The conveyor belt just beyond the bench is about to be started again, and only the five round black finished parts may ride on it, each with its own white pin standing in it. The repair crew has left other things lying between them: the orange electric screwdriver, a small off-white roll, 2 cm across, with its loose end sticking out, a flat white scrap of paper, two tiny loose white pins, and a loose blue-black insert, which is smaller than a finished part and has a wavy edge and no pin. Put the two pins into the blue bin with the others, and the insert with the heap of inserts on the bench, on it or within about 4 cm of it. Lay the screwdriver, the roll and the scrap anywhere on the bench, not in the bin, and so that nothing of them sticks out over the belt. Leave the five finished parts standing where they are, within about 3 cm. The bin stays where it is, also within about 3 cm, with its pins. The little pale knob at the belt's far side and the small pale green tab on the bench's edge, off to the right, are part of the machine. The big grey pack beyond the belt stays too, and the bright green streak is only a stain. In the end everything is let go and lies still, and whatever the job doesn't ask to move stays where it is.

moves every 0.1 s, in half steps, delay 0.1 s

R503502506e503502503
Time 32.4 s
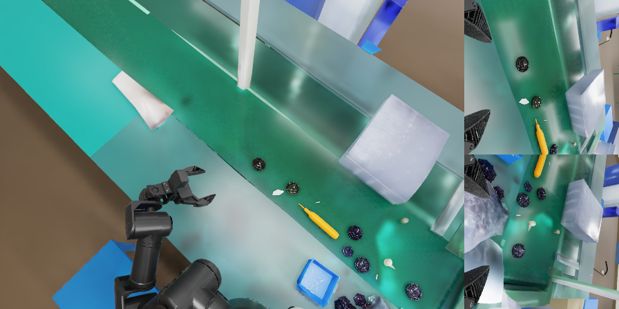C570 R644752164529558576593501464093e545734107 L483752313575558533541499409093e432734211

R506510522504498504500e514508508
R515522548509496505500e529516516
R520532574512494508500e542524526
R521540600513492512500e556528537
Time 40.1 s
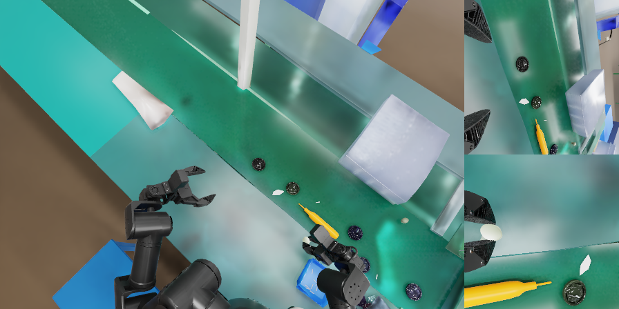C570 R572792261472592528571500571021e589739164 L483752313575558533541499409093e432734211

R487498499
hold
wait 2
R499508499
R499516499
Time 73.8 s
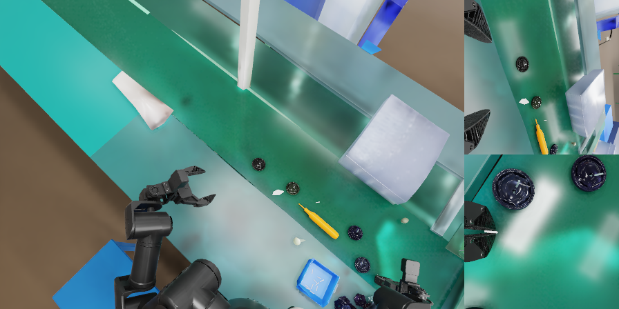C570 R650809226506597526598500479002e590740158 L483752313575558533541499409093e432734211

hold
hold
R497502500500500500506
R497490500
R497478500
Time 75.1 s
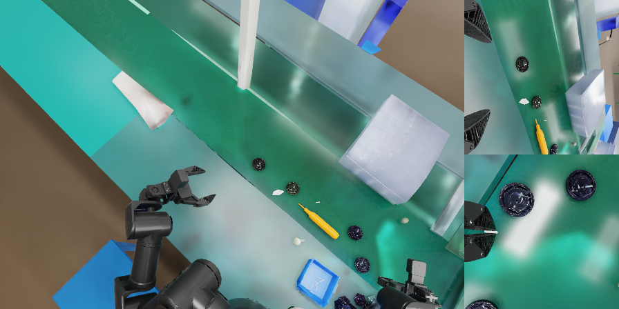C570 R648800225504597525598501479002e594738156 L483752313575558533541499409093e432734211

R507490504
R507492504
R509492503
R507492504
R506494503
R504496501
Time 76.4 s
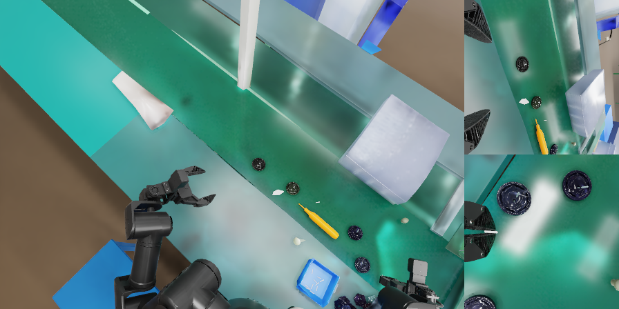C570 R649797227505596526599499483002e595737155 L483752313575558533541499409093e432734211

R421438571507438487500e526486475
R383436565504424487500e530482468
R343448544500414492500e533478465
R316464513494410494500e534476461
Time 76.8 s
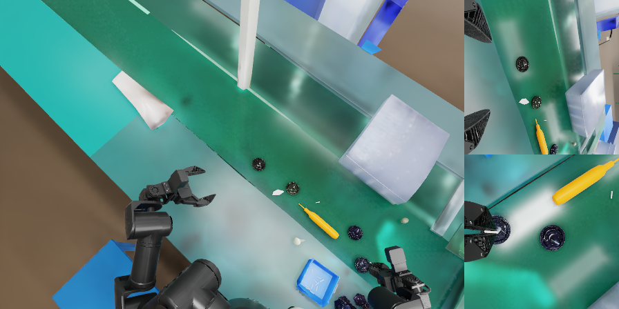C570 R635787239501595531598492520002e599735151 L483752313575558533541499409093e432734211

R307482474490412499500e532474461
R312492442489418503500e527474460
R338498423486432506500e523478464
R376498424486448506500e516482474
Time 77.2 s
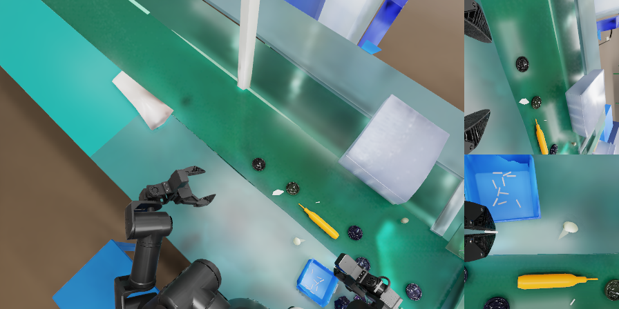C570 R594781234484597520563495577002e606729143 L483752313575558533541499409093e432734211

R425500448492468503500e510488484
R470500477497486503500e504494493
R491500495
hold
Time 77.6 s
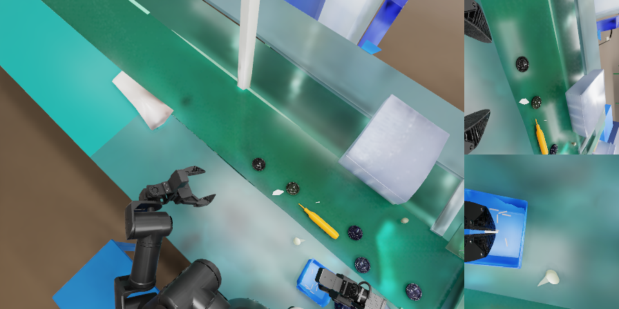C570 R581781225478597512547500589002e608727139 L483752313575558533541499409093e432734211

hold
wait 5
R500524500e494506497
R501574501499500499500e480516489
R500612497e470522482
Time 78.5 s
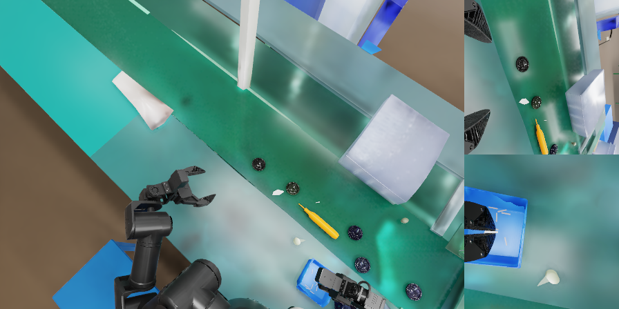C570 R581785226479597512546499589002e607728139 L483752313575558533541499409093e432734211

R494598489e473518482
R494548489e486508489
R498512496
hold
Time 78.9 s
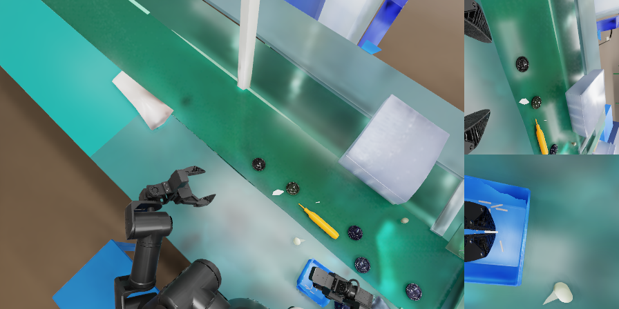C570 R581799225479597511547500588002e603731137 L483752313575558533541499409093e432734211

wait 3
R500500500500502500514
R500498500500502500514
R501498501501500501511
R500498503501500501505
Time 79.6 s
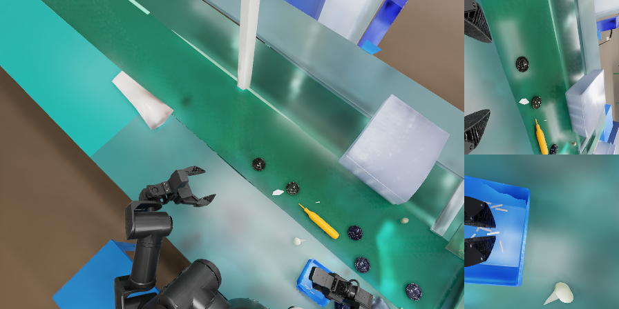C570 R581799225478597511547500588013e603731137 L483752313575558533541499409093e432734211

hold
hold
hold
hold
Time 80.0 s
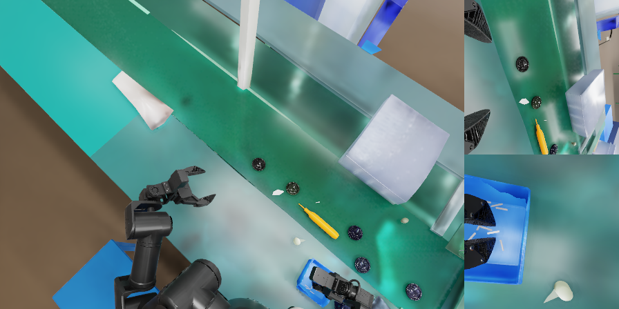C570 R581799225478597512547500588016e604731137 L483752313575558533541499409093e432734211

R500478500e507496504
R503428503499500499500e519486512
R506388506e530478520
R502400510506498497500e529480516
R502452504e514488505
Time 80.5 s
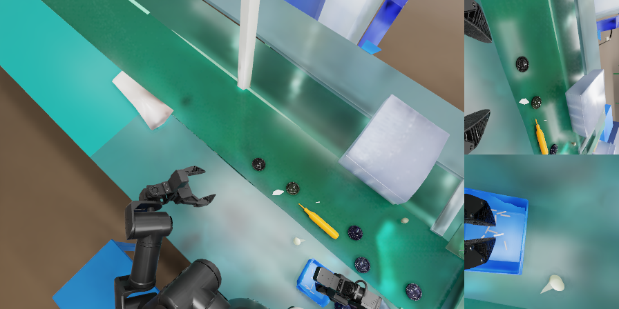C570 R580785225478597510547501588016e606729139 L483752313575558533541499409093e432734211

R501488501
hold
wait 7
R537504496496506496500e514488500
R628508487486520486500e542456499
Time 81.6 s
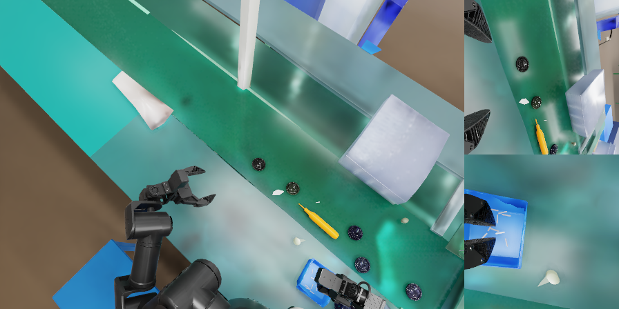C570 R581781225479597511547500588016e609726139 L483752313575558533541499409093e432734211

R734496471478540476500e572418494
R795462457479558472500e580394488
R779432451488560475500e566396483
R690436463495542482500e539426485
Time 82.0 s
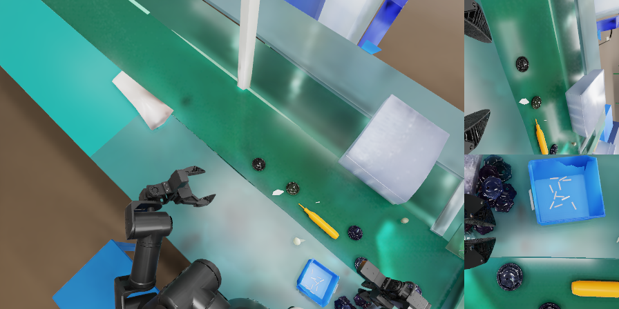C570 R625778217494600501571503570016e620712138 L483752313575558533541499409093e432734211

R583466482500518492500e515468493
R517492497
hold
hold
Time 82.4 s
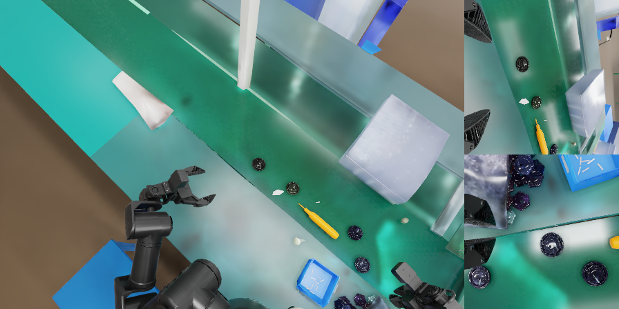C570 R642772214500600500580499560016e625704136 L483752313575558533541499409093e432734211

hold
L504502501e501502501
L517510502498502496500e509508508
L540520505496506493500e517516517
L562532504491508489500e525522526
L588538503491512486500e533528535
L608546503488516486500e543530541
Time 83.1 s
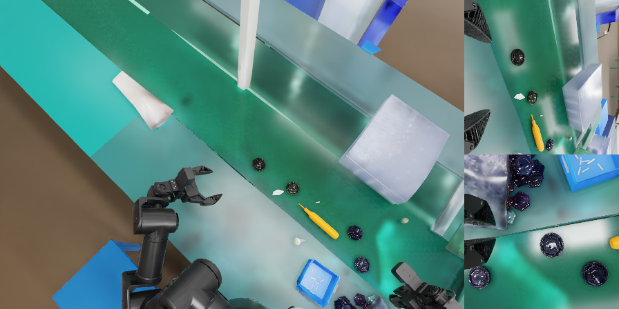C570 R642772214500600500580500560016e624704136 L492757314579555528537494407093e436737215

L630548497488522486500e551532551
L651546489488526486500e559532557
L668544477488530486500e565530559
L682538466490536490500e572526563
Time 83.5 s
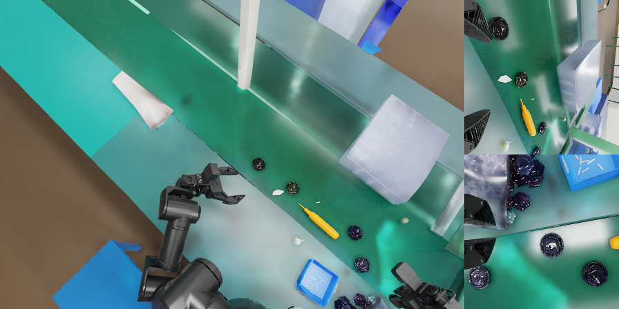C570 R642772214500600500580500560016e624704136 L518767313586549511522484404093e446743224

L687536451491540495500e577520567
L691530439496542499500e578512569
L683530426499544504500e579506567
L672526418504548507500e581498569
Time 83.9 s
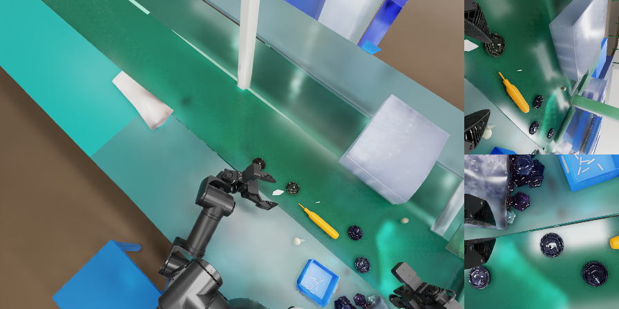C570 R642772214500600500580500560016e624704136 L554774304587548486496479402093e461746237

L655526413509548511500e579492567
L632532413515546517500e578484563
L611536418519546521500e575478560
L587540428522544524500e571474559
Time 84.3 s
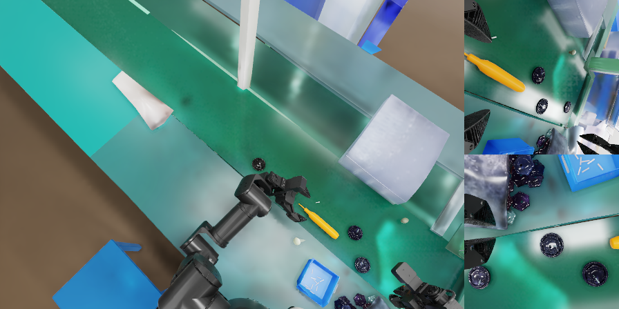C570 R642772214500600500580500560016e624704136 L583781287573558464467484407093e476744250

L565542446526540525500e564470555
L544546462529536525500e558468549
L528546477529534525500e552468544
L514542494529528525500e546468538
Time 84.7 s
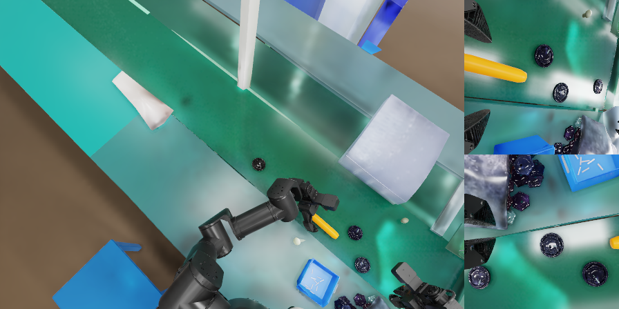C570 R642772214500600500580500560016e624704136 L595789278551575459445493417093e489739260

L506536508527524521500e538470533
L499532516524520518500e530472526
L495528520520514516500e523478522
L493518519516510512500e517482517
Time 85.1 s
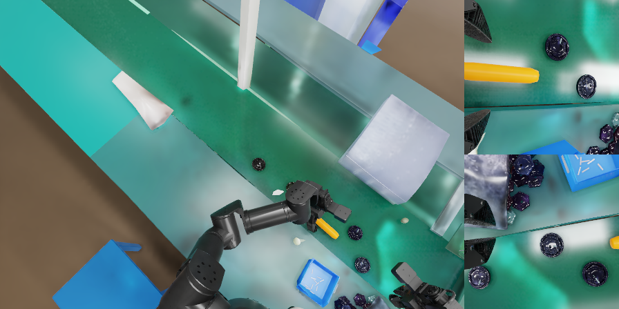C570 R642772214500600500580500560016e624704136 L596796279536587466434498425093e496734266

L495510514510506507500e510490510
L497506506504502504500e504496504
L499502501
hold
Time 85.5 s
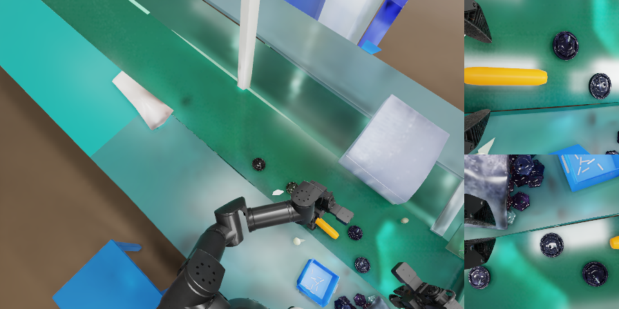C570 R642772214500600500580500560016e624704136 L596798281529591472431500428093e498731268

hold
hold
L504508496500500500460
L507514493500500500460
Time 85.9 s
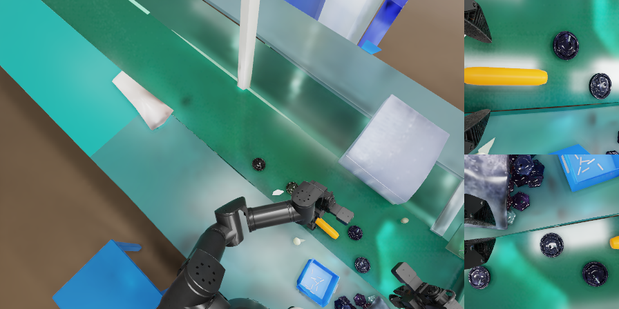C570 R642772214500600500580500560016e624704136 L596798281529591472431500428090e498731268

L507516490500500500464
L507514490500500500481
L507514490500502500495e503492508
L505512491e502490513
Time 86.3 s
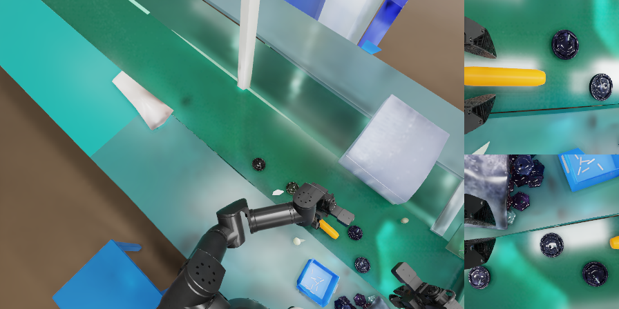C570 R642772214500600500580500560016e624704136 L597801279530591472431500428053e500731267

L500510503
L501510501
L501510499
L504508496
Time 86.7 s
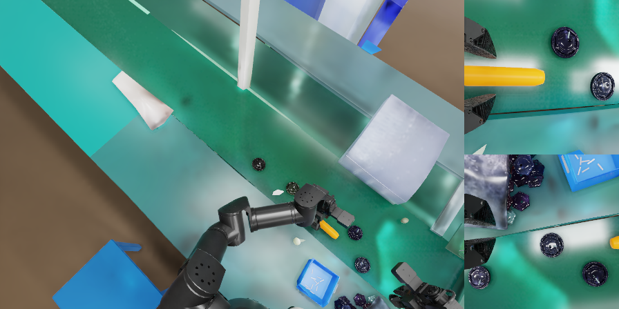C570 R642772214500600500580500560016e624704136 L598803279529591472431500428052e500730268

L504508496
L504508496
L504508496e500492511
L503506497e499490516
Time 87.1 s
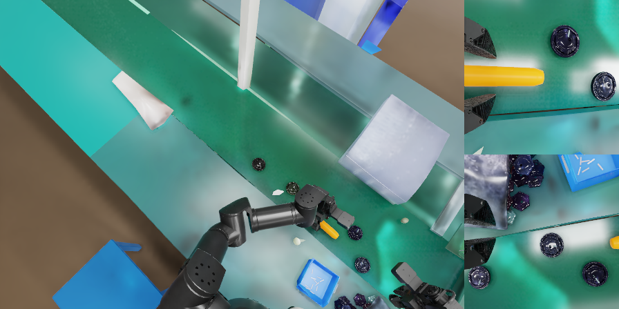C570 R642772214500600500580500560016e624704136 L598804279529591472431500428052e501730268

L499508504
L499508501
L501508499
L504508496
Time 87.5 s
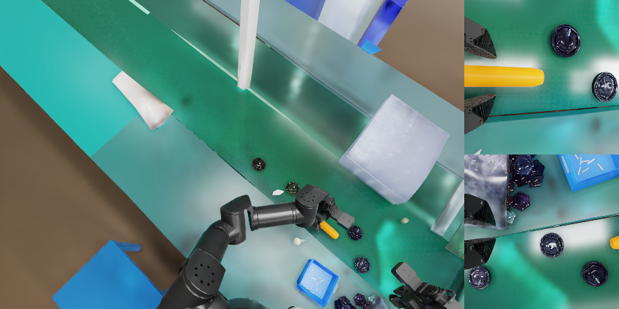C570 R642772214500600500580500560016e624704136 L599806278529591472431500428052e501729269

L504508496
L504506496e500492508
L503504497e500492511
L497504506
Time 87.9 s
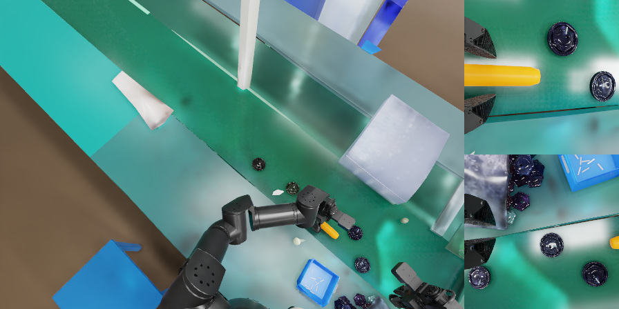C570 R642772214500600500580500560016e624704136 L600807277529591471430500428052e502728269

L497502503
hold
hold
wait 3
L500500500500500500462
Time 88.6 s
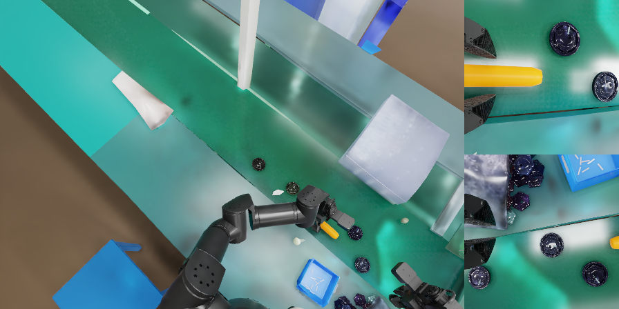C570 R642772214500600500580500560016e624704136 L599807277529591472430500428052e502728270

L500500500500500500462
L500500500500500500471
L500502500500500500485
L500502500500500500485
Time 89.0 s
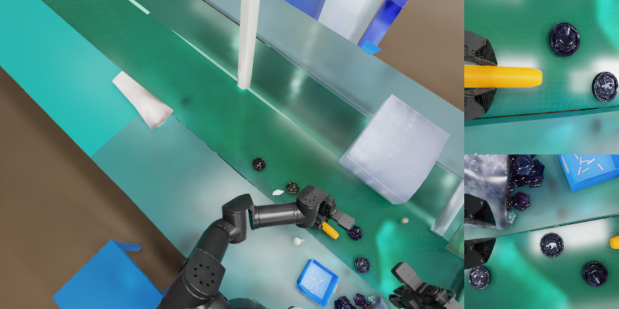C570 R642772214500600500580500560016e624704136 L600807277529591472430500428030e502728270

L500500500500500500485
L500488500
L500476500
L503466500
L507462501
L507464504
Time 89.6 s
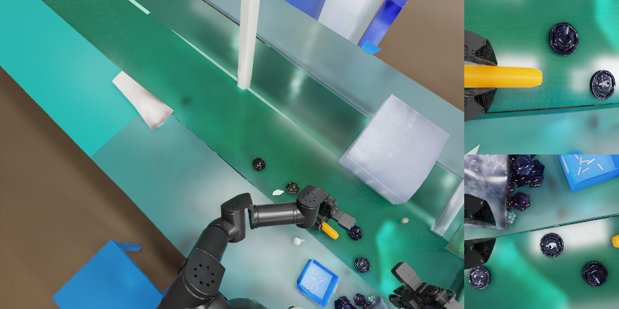C570 R642772214500600500580500560016e624704136 L598804277528592471431499428030e501728271

L507464504
L507462504
L509460503e498484520
L509460503e496482521
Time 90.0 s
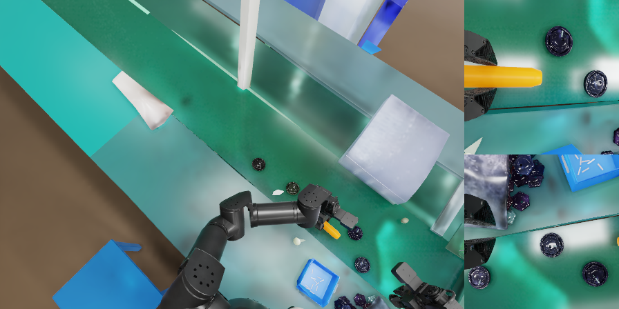C570 R642772214500600500580500560016e624704136 L598798277528592471431499428030e500727273

L506464506
L506476503
L507488501
L506492500
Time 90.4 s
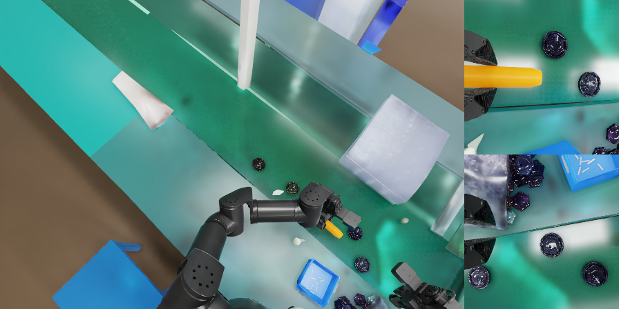C570 R642772214500600500580500560016e624704136 L599794277529592472431499428030e500725275

L506492500
L506492500
L506492500
L504494501
L503496500
hold
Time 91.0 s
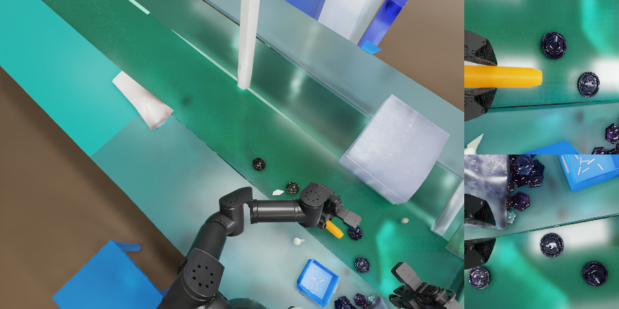C570 R642772214500600500580500560016e624704136 L599793277529592472431500428030e500724275

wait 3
L493500493496504499490e490506499
L467500471491514495490e462524494
L428502454488526492490e423542485
L385502446488536492490e390552476
L355498456494540494490e373548468
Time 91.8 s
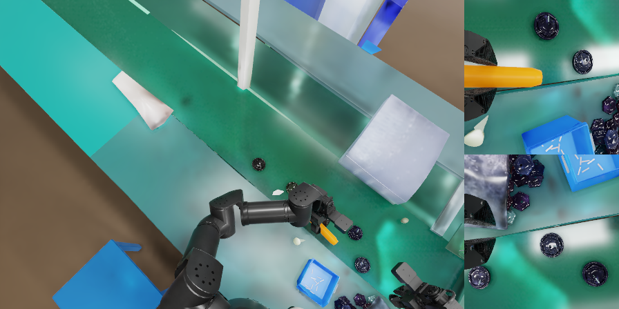C570 R642772214500600500580500560016e624704136 L590792270528588462420499439030e489730273

L332498473503540500490e368536465
L333498487510538504490e375520466
L356498498511532505490e397508471
L405498501510520504490e434502482
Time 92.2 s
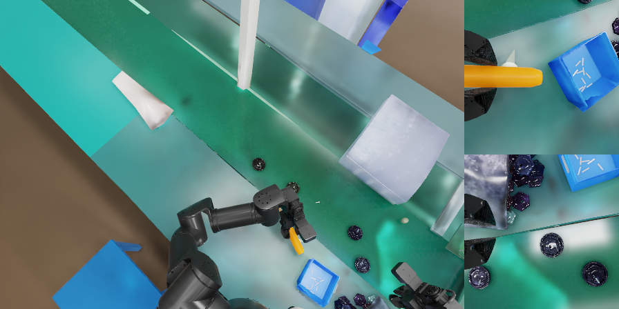C570 R642772214500600500580500560016e624704136 L558791265515590459406500465030e467736268

L460500501504506501490e470500491
L490500499
L497502497
L497502497
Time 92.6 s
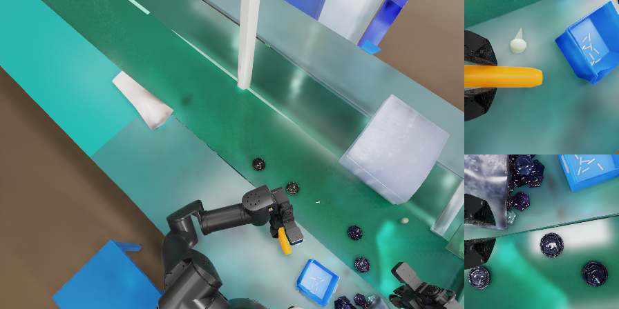C570 R642772214500600500580500560016e624704136 L550791266512591461404500470030e460736266

L497502497
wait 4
L500510500
L500516500
L499520499e495484523
L497520497e494480530
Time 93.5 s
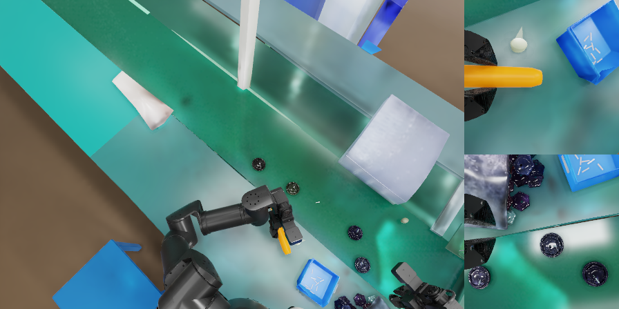C570 R642772214500600500580500560016e624704136 L551792265513591461405501470030e459736266

L494518503
L496516502
L500514500
L500512500e499484521
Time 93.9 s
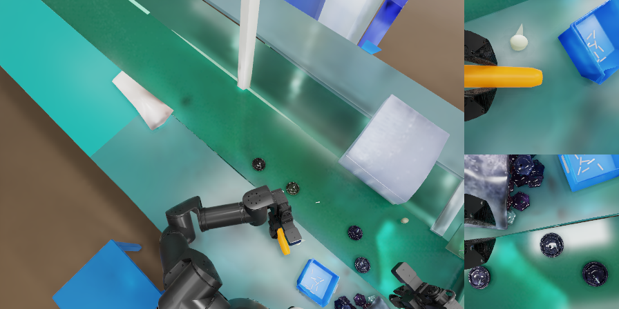C570 R642772214500600500580500560016e624704136 L550795266513591461404501470030e458733269

L500512500e499482524
L496510504
L497510500
L499510501
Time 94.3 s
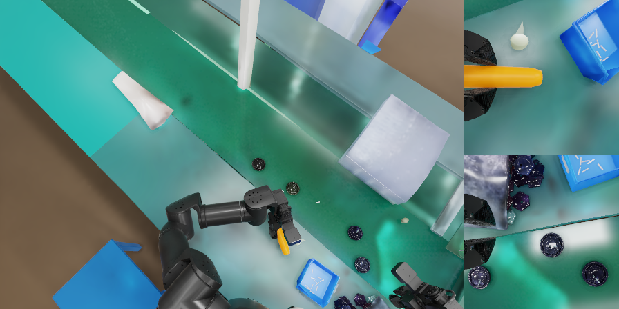C570 R642772214500600500580500560016e624704136 L550797265513591461404501470030e458731272

L499510501e502490513
L499510499e502488516
L497510503
L499510501
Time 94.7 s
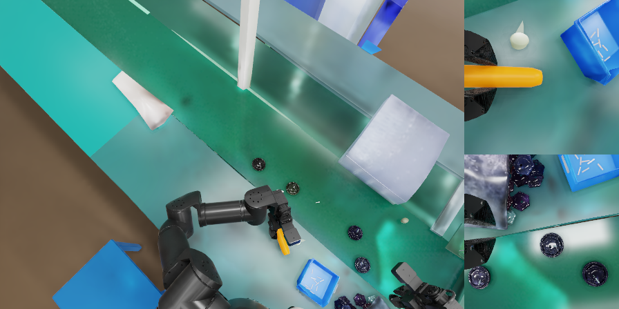C570 R642772214500600500580500560016e624704136 L550799265513591461404501470030e458730273

L499510501
L499510501
L500510500
L500508500
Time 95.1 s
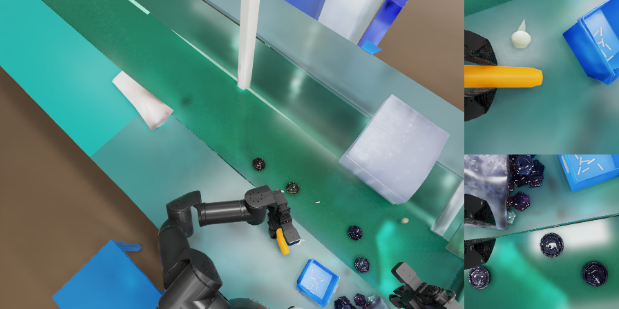C570 R642772214500600500580500560016e624704136 L550800266513591461405500470030e458730273

L501504499e502492510
Le502492510
hold
hold
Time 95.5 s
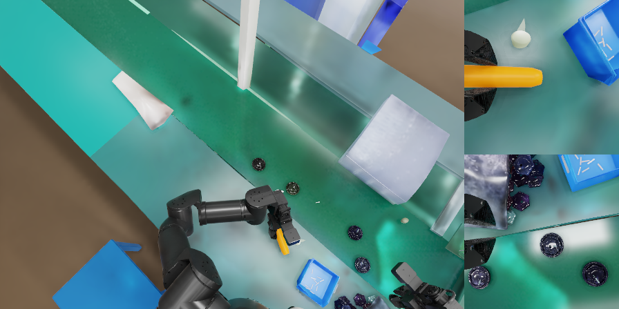C570 R642772214500600500580500560016e624704136 L550801265513591461405500470030e458729274

L499500501501500501516
L499500501501500501516
L499500499500500500514
L497502497499500501506
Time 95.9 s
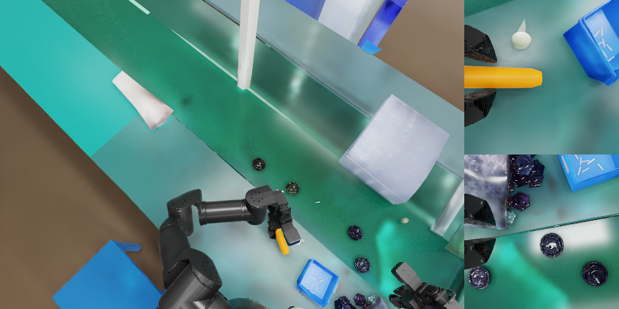C570 R642772214500600500580500560016e624704136 L550800266513591461404501470042e458729275

L499488499
L497478500
L501468501
L502468504e495482517
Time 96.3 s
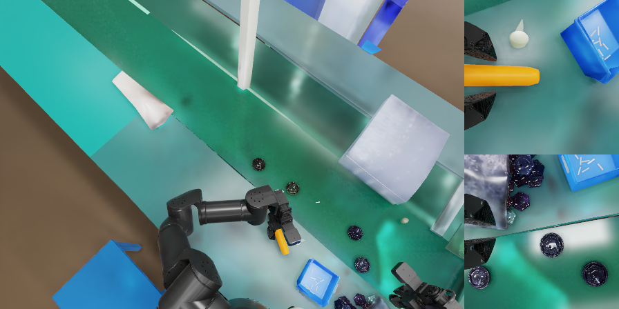C570 R642772214500600500580500560016e624704136 L550799265512591460404499471045e458729275

L502466504e495480520
L499470504
L500470500
L501472501
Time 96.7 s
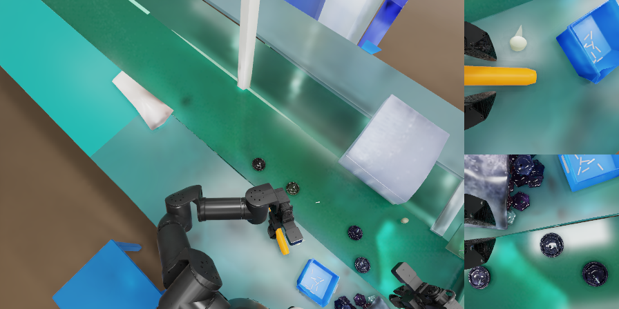C570 R642772214500600500580500560016e624704136 L550792265512591460404499471045e457726278

L502482504
L500492503e497490509
Le499492507
hold
